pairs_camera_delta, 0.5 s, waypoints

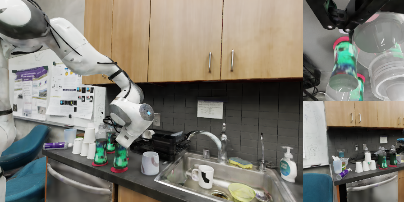R -168 225 792, -45 54 71, -86 -5 -50, 68. Camera 499, 4 -100 0

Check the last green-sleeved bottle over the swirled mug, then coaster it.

position x=-4 y=+13 z=+6 rotation rx=+1.3 ry=-0.1 rz=+0.4 grip=-38
